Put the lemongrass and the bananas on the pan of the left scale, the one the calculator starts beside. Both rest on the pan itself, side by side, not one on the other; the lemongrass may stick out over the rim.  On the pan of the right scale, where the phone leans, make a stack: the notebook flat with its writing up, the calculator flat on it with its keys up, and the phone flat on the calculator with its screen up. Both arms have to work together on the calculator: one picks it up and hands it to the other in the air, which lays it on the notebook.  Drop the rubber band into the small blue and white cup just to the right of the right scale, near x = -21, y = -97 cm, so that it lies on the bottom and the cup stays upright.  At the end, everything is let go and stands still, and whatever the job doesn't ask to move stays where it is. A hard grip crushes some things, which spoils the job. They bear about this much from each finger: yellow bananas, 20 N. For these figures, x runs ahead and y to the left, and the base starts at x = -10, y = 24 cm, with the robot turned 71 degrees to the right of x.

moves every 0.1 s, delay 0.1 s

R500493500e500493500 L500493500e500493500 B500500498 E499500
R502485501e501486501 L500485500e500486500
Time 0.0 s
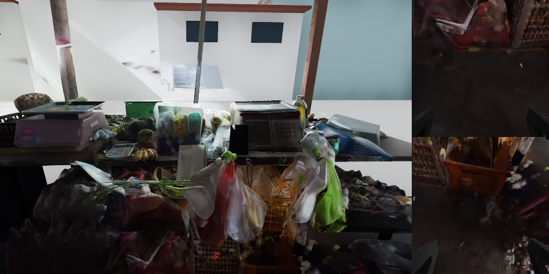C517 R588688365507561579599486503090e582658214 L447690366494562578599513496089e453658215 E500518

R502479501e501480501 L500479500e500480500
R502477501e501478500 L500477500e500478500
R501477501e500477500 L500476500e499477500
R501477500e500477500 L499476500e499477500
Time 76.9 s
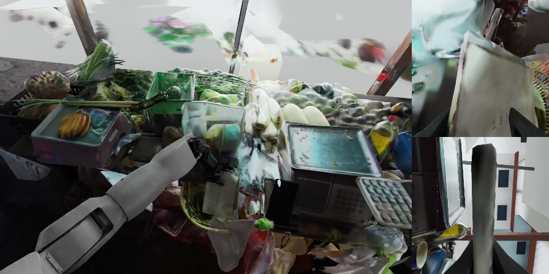C546 R614610298495501600501400501016e627600136 L520682363555582483467503406048e426629285 E510547

R500498500 L491485476491499503489
R500498500 L490486475490500503483
R500498500 L491487476491500503489
L493490481493500503489
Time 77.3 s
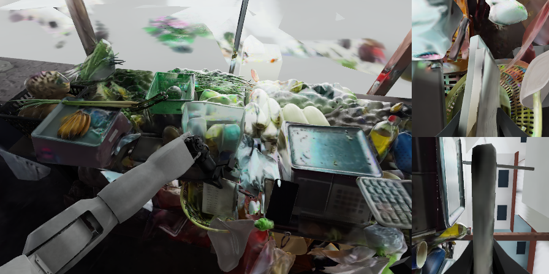C546 R614610298495501600501400501016e627600136 L517678353551582473468488406025e422628283 E510547

L495492486494500502495
R500498500 L498495493497500500477
L500497497499500500480
L501498499500500500486e497495502
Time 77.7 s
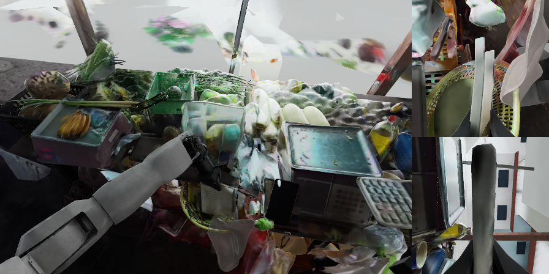C546 R614610298495501600501400501016e627600136 L515676350549581468468483407014e420627283 E510547

L501498500500500500486
L500498499500500500486
L500490500
L499482498
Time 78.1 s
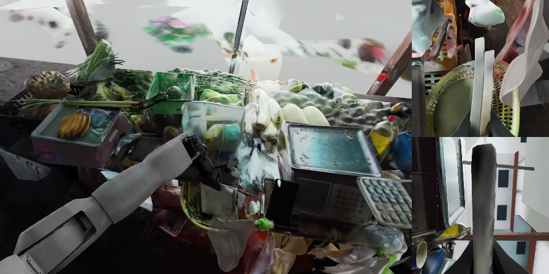C546 R614610298495501600501400501016e627600136 L515676349549581468469483407014e418626283 E510547

L497471498
L495465499
L495460501e482480510
L495461501e481478512
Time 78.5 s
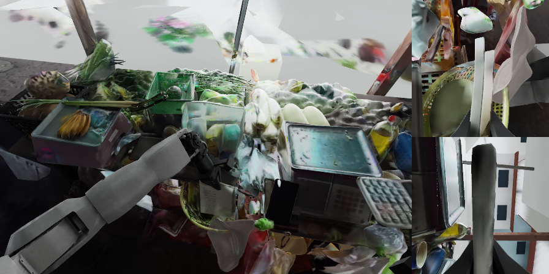C546 R614610298495501600501400501016e627600136 L514666347549581468469482407014e415624284 E510547

L494467502
L496474503
L499485500
L501492499e496492504
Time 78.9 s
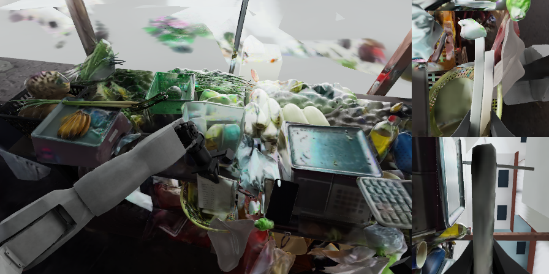C546 R614610298495501600501400501016e627600136 L512658347549581469469483407014e410620286 E510547

L501495501e497493504
L499494503
L500494503
L500495503
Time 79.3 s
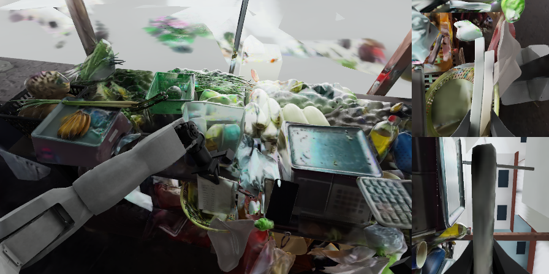C546 R614610298495501600501400501016e627600136 L512658346549581467468481407014e410619287 E510547

L500495502
L500496501
L500498500
hold
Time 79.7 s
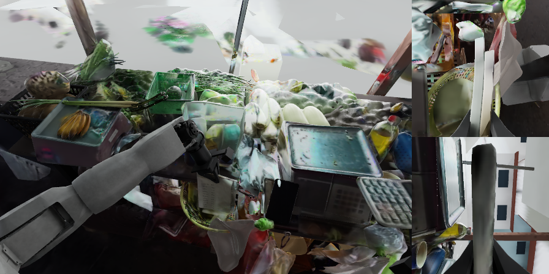C546 R614610298495501600501400501016e627600136 L512657346549581468468482407014e409618287 E510547

L501498499
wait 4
L495483502496495498490
L490467505492490496490
L482452509488484494490
L477446509486482494490
L483448505485481493490e478486494
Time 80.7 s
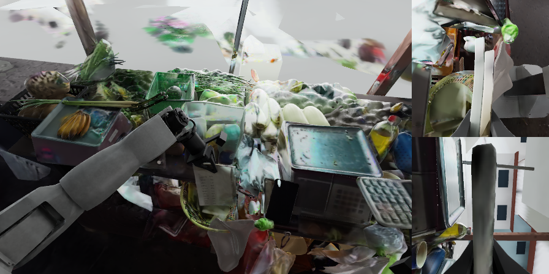C546 R614610298495501600501400501016e627600136 L507638351563571468486470406014e405616286 E510547

L491454504485481493490e482489494
L499460504484481493490
L506462506484480492490
L514466502483480492490
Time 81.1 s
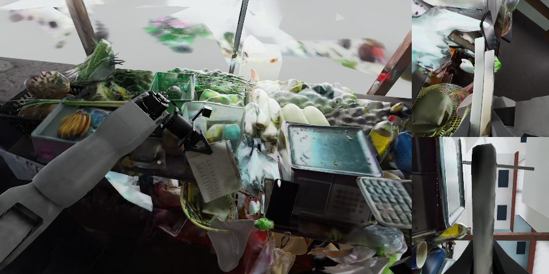C546 R614610298495501600501400501016e627600136 L507622352578557473506450413014e398611285 E510547

L515461506481476492490e460439511
L518451513478470490490e466447509
L525447513474466489490e475462504
L534451511470463488490e485475503
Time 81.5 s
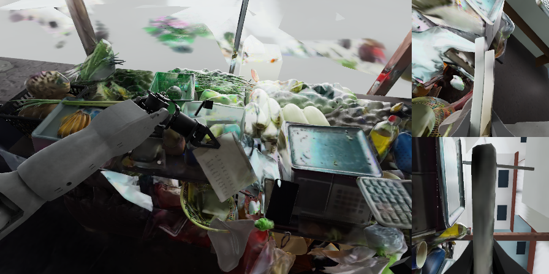C546 R614610298495501600501400501016e627600136 L512614354586548481516441421014e392602287 E510547

L543455509466461487490e492484503
L552460509464461487490e502493506
L560463509462460487490e512503509
L570471509462462488490e528516513
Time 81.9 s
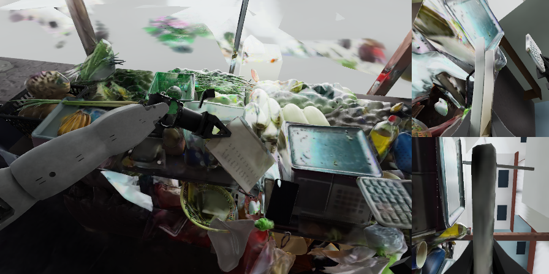C546 R614610298495501600501400501016e627600136 L521606357593536497526427436014e392601288 E510547

L578478509462463488490e545531515
L591490505464468488490e565546516
L598500501467474489490e582556513
L599508501471477490490e595562508
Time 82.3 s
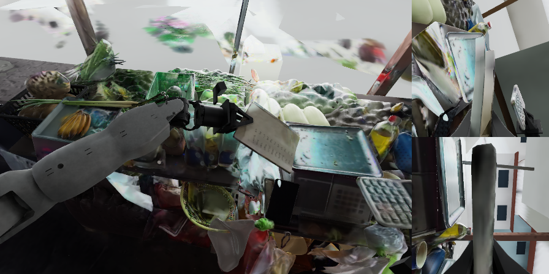C546 R614610298495501600501400501016e627600136 L543601362594527520532411468014e404609291 E510547

L601510504474478490490e606564502
L603511508476478490490e616563495
L606513510476478490490e626561489
L603517509479480490490e625556483
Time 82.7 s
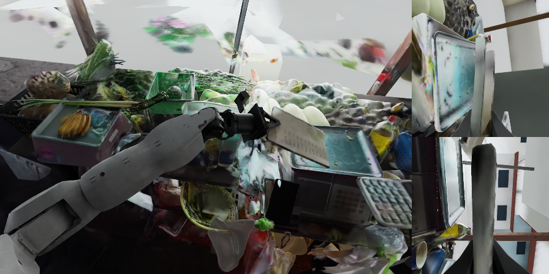C546 R614610298495501600501400501016e627600136 L559604364593525528530406484014e421620292 E510547

L601523508481483491490e623551478
L593530507484486493490e614544475
L586536507487489494490e604537474
L574535505490491495490e590529474
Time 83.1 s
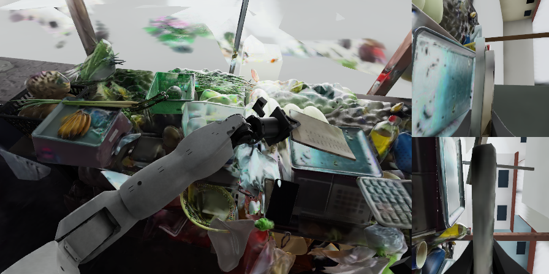C546 R614610298495501600501400501016e627600136 L576609366590524535527404496014e441629289 E510547

L562532503492494496490e575522477
L545522500494496497490e554514482
L528511498497498498490e533507488
L512500498
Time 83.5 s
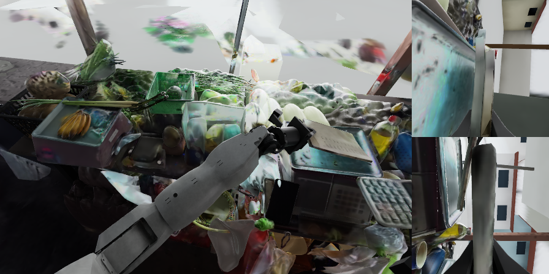C546 R614610298495501600501400501016e627600136 L592618366589525538525403504014e458635284 E510547

L501494502
L498495504
L499496503
L499496503
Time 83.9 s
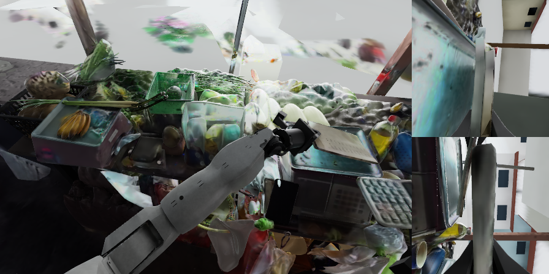C546 R614610298495501600501400501016e627600136 L592618367589524538525403504014e460636283 E510547

L499497502
L500497501
L500498501
hold
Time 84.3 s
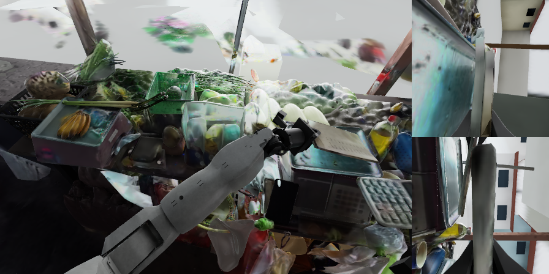C546 R614610298495501600501400501016e627600136 L592617367589524539524403504014e460636283 E510547

hold
L500498500
L500498500
hold
L500498500
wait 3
L500503502
L500507505
L500510506498500502490
L500512505496500505490e510500497
L501510503495500509514e514499499
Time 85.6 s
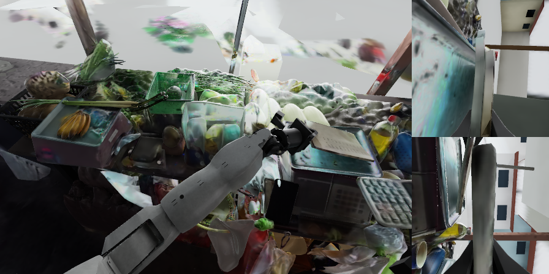C546 R614610298495501600501400501016e627600136 L591619370589526538526403506015e462635284 E510547

L504510499493500511500
L504513498492499512512
L504507499493499510500
L504504498493500509511
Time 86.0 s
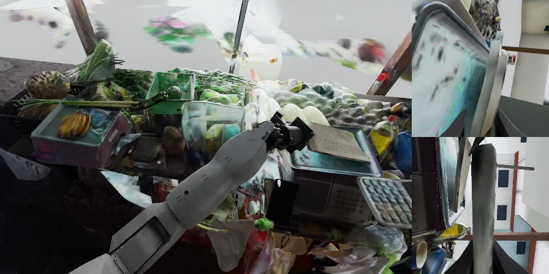C546 R614610298495501600501400501016e627600136 L591623371583541537539409514027e465634285 E510547

L503504497493501509510e514493505
L494502496496501506505e504498500
L486497495
L479497494
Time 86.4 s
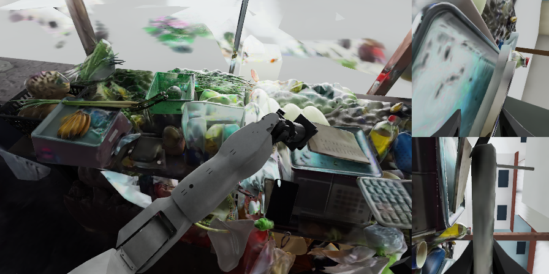C546 R614610298495501600501400501016e627600136 L590622370580549535545413518037e467633286 E510547

L474501496
L469500491
L467496485
L459491477
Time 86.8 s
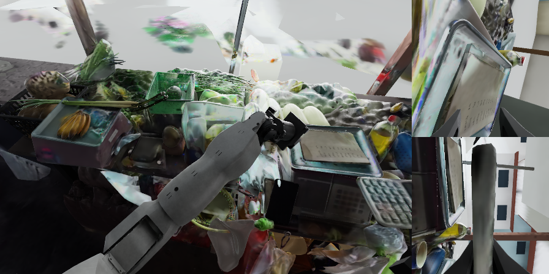C546 R614610298495501600501400501016e627600136 L579619368581548535544412518037e458635284 E510547

L451490472
L448490470
L447492471500499502500
L447494472502498500500
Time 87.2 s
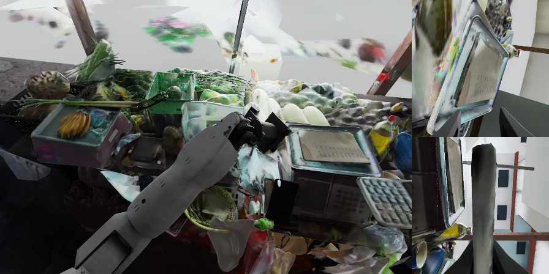C546 R614610298495501600501400501016e627600136 L559612358581547536544412517037e442638277 E510547

L446496472504497499500e441500471
L445503475506496497500e436498462
L441504477509495496500e436497453
L436507479511493494500e438498438
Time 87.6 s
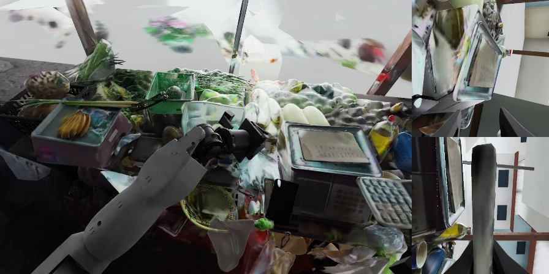C546 R614610298495501600501400501016e627600136 L539607351582537544536408511037e423639266 E510547

L435511478513492494500e442497427
L442510479512493494500e452497430
L447509480512493494500e459495432
L461508483508495496500e470495449
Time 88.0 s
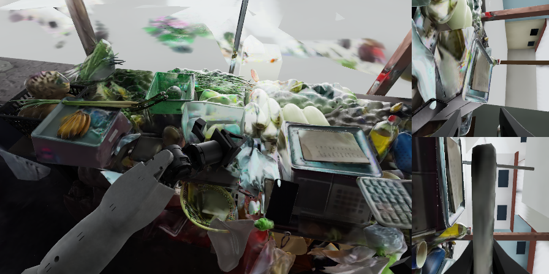C546 R614610298495501600501400501016e627600136 L524607347580524555528404501037e409639250 E510547

L475509486504497499500e480495466
L489510490e490496482
L499507495
L501501498
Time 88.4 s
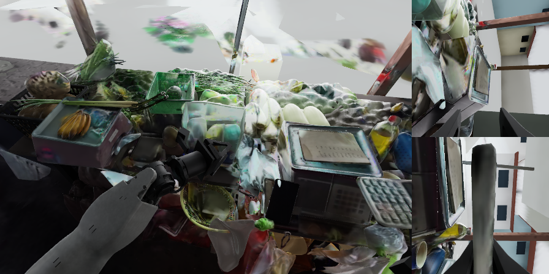C546 R614610298495501600501400501016e628601138 L517610344579520558526404499037e403638240 E510547

L501502498
L501502498
L501501499
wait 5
R498499516498500500490
R496499531497500500490
R495496549496499499490e517531551
R496493559496500498490e519533563
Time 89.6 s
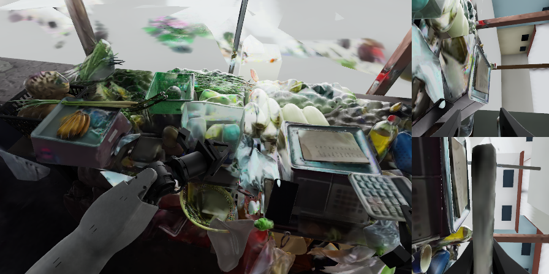C546 R612612307494506600501400506016e632604145 L517610344579521558526404498037e403638240 E510547

R496494557496501499490e518529563
R496497557495501499490e521522564
R496495557495500499490e523518565
R497492558496500499490e522514566
